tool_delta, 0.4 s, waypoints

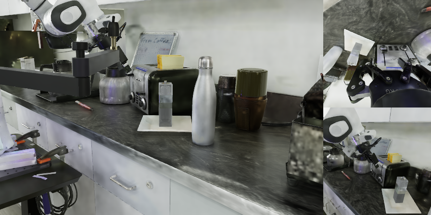R -138 144 1113, 47 86 22, -43 0 90, 88. Camera 332, 0 25 97, 100 0 0

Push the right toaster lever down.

R488496493500496501500
